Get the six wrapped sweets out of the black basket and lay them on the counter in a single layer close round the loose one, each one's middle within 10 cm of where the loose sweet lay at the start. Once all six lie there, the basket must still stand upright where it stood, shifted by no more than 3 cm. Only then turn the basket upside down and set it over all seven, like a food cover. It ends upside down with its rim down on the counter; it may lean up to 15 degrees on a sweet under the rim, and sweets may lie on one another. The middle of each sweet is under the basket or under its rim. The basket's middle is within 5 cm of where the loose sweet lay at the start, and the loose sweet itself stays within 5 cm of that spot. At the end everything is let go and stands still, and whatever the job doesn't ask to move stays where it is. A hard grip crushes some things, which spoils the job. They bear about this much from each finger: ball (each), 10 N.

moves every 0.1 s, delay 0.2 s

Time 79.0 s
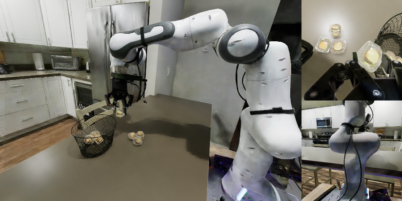C520 R466572387509591460415487450045e568490368

R537509536
R529507529502497500500
R521518522502497501500
R513526513502497501500
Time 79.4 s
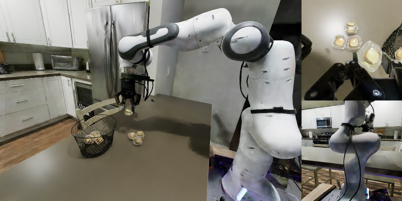C520 R474574395509591459414487451045e572488369

R510532509502497500500
R508532508502497500500
R506525508502497500500
R503521508502497501500
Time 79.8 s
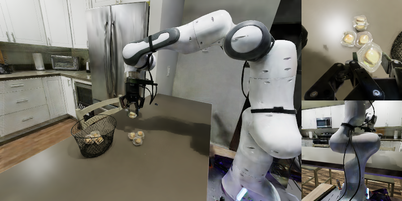C520 R478580399508591460413487452045e574487369

R501518508502496501500
R500516507501496501500
R500514506501496500500
R499514506501496500500
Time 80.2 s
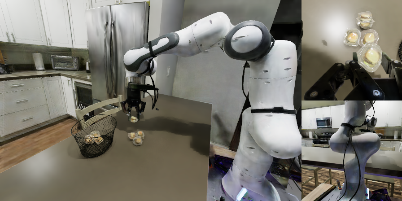C520 R480586399508591460413487453045e574487369

R498514506501497500500
R497514506501497501500
R497512506501496501500
R497508505501496501500
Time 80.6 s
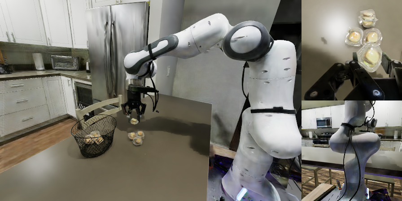C520 R480589399508591460413487453045e573487370

R496506505500496501500
R496504505500496501500
R496504505500496501500
R496504504500496501500
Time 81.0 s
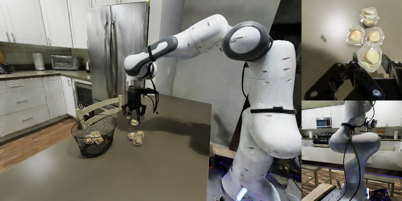C520 R480591399508592461413487453045e573487370

R496503504
R496502504
R497500504
R498499503
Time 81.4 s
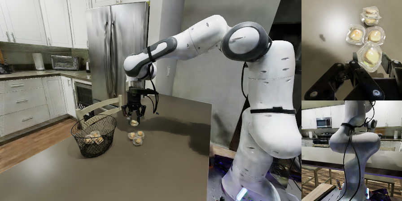C520 R480592400508592461414487451045e572488370

R499499502
hold
R502499500
R503499500
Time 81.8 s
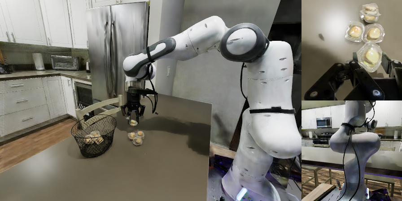C520 R479592401508592461415486450045e571488371

R503499499
R503499499
R502499499
R502499499
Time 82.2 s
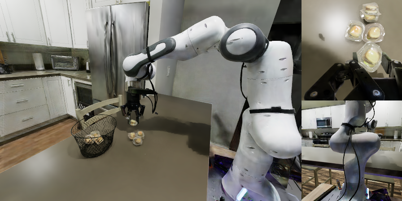C520 R479592401508592461415486449045e571489371

R502499499
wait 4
R501509501501497499500
R501518502501493499500
R500526501500493500500
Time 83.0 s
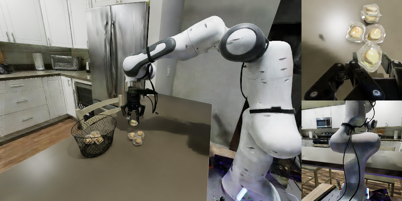C520 R479592401509592461415487449045e571489371

R499532500500495500500
R497530501500497501500
R496525502
R496517501
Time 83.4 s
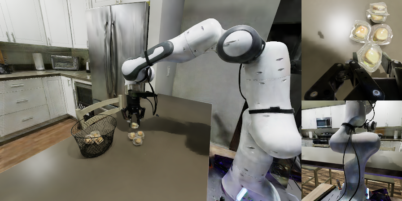C520 R481597401513591461417488445045e569490371

R496511501501499503500
R496507500501499503500
R497505500500499503500
R497505500500499503517
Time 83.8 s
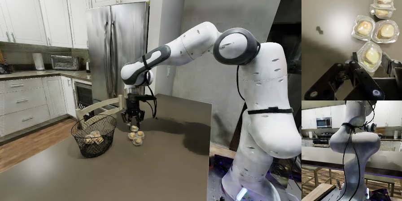C520 R481601401513591462417489445045e567491372

R497505500500499503517
R498505500500499502514
R498504499
R499503498
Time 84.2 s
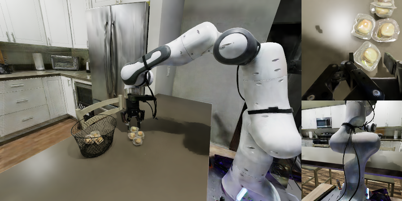C520 R480602401513592462418488444060e567491372

R499501498
R499500499
hold
hold
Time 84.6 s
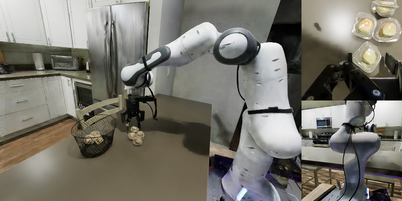C520 R480603401512592463419488443062e567491372

hold
hold
R500493501
R501486501
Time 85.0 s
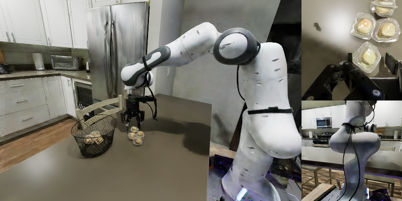C520 R480603401512592462418487444062e567491372

R501473501501497501500
R502460501502493503500
R504442500504487504500
R506429500506482505500
R502428496508478504500
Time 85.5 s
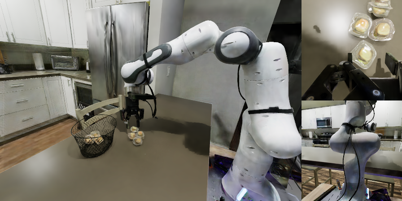C520 R478598401510592463421485441062e569490371

R498432492509475504500
R486452485509476503500
R477472479509478502500
R473487479508481500500
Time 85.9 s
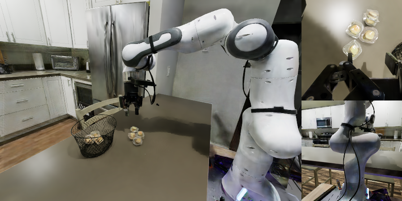C520 R477578400509595470435482426062e575486368

R470496479507482499500
R465500481507482499500
R462501482507482499500
R460501481508482499500
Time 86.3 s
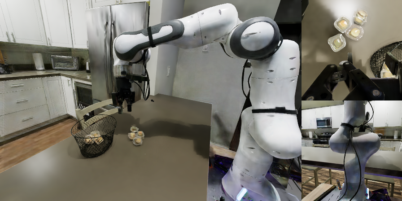C520 R468572391509597477451484414062e573487366

R459500480508482499500
R459499480508482499500
R459502480508481498500
R459505481509480498500
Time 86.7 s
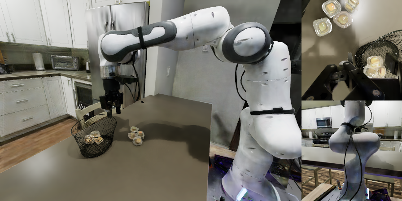C520 R457573383510598483467487406062e565491365

R464506485508482498500
R474516492508484498500
R483522499507486498500
R490525503507487498500
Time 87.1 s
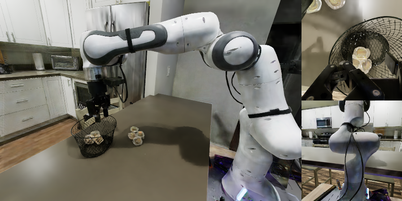C520 R446575376511599490485492402062e557497363

R492523504506489499500
R493516504506492499500
R495512504506494499500
R496510504505495500500
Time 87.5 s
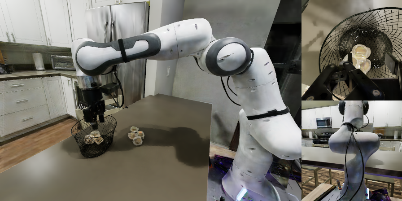C520 R443583375513599494496495400062e552501362

R497509504505496500500
R498509504505496500500
R499510504505497500500
R500510503505497500500
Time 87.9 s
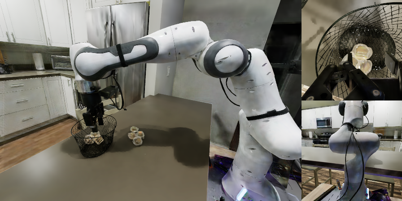C520 R443586375514599495499495400062e551502362

R500510503505497500500
R501507503505497499500
R501504503505497499500
R500501503504498500500
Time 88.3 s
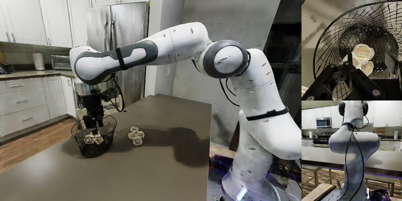C520 R442588375513599496501496400062e551502362

R500500503504498500500
R500500503504498500500
R500500503504499500500
R500500502504499500500
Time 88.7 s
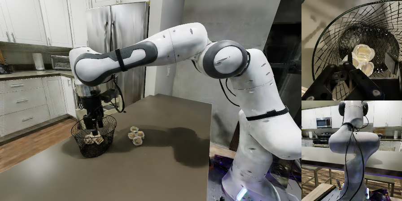C520 R442589375514599497502497400062e551503362

hold
hold
hold
R501499502
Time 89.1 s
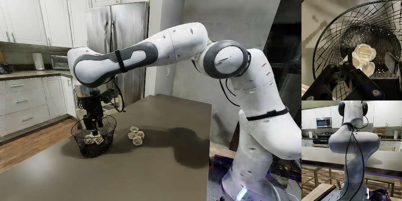C520 R442590375514599500504499400062e550503362

R501499502
R501499501
hold
hold
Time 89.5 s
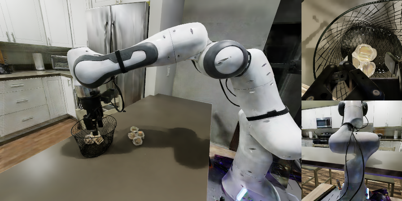C520 R442590376514599501504500400062e550503362

hold
hold
hold
hold
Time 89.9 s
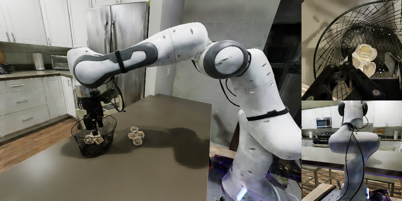C520 R442590376514599501503500400062e550503361

hold
R502509500
R502518500
R502520500
R502521500
R501519500
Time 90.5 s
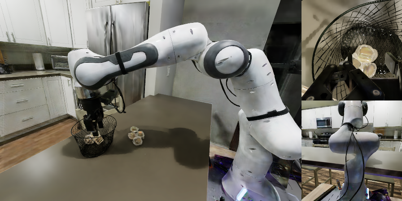C520 R443592376514599501503501400062e551502361

R500517500
R499515500
R498512500
R498512500
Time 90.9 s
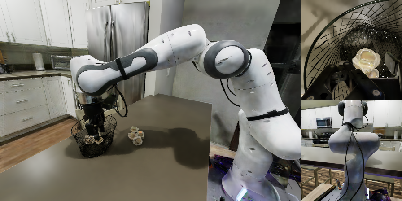C520 R444597376514599501503501400062e551502361

R497512500
R497513500
R497512501
R496510501
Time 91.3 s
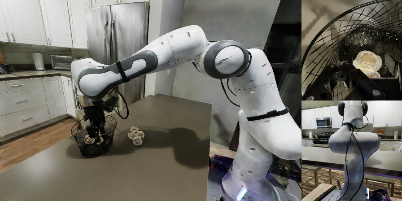C520 R444599376514599501503501400062e551502361

R496507501
R495506500
R495505500
R495505500
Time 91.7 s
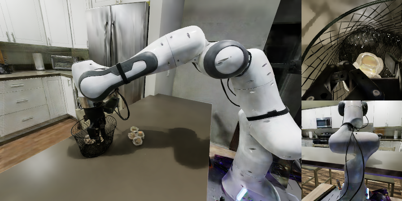C520 R445601376514599501503501400062e551503361

R495505500
R495503500
R495501500
R496499500
R497499500
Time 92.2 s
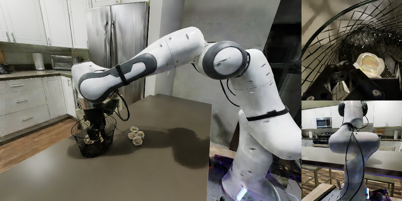C520 R444602376514599501503501400062e550503361

hold
hold
R502499499
R502499499
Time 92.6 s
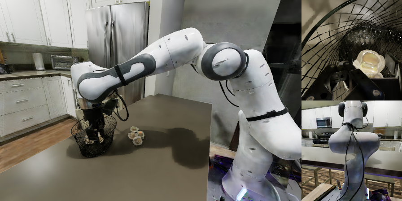C520 R443602376513599501503501400062e549504362

R502499499
R503499499
R503499499
R502499499
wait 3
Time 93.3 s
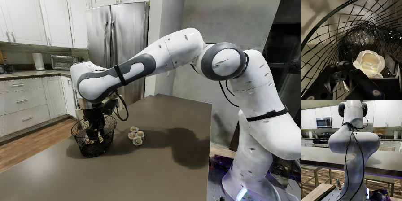C520 R443602376514599501503501400062e549504362

R499500499499501500500
R498500499499502500500
R498500499
R498500499
R498501499499501500486
